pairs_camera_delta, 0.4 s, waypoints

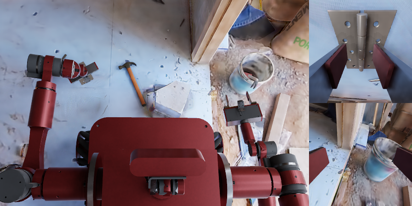R 401 -32 1297, -4 -80 60, 97 -17 -16, 92. L -403 -164 1518, -23 -4 97, -85 49 -18, 35. Camera 1479, 6 -26 -96

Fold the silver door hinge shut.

R: position x=-1 y=+2 z=+2 | L: position x=-1 y=+3 z=+5 rotation rx=-0.2 ry=-0.1 rz=-0.5 grip=-6
